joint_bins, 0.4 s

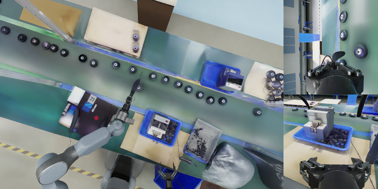R joints -117 72 69 135 25 -29 -31, 301 -326 97, 78 23 -58, 27 -96 -1, 103. L joints -49 -69 109 -84 -59 34 -21, 767 110 196, 89 -4 -45, -45 0 -89, 10. Camera 725 27 1082, 5 1 -100, 30 -95 0

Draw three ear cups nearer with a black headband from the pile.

128 128 128 128 128 128 128 255 143 117 141 204 142 81 170 0
